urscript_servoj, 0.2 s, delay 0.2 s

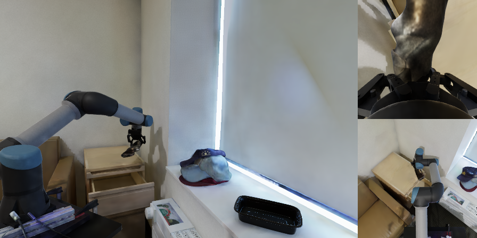R joints -178 -29 49 -118 -81 155, 871 200 87, 14 17 -97, -46 88 9, 50. Camera -382 -807 506, 88 45 -13, 46 -89 2
servoj([-3.1122, -0.5137, 0.8475, -2.0533, -1.4056, 2.7096])
rq_move(105)

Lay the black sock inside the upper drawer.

servoj([-3.1177, -0.5522, 0.9156, -2.0689, -1.3932, 2.6234])
rq_move(223)
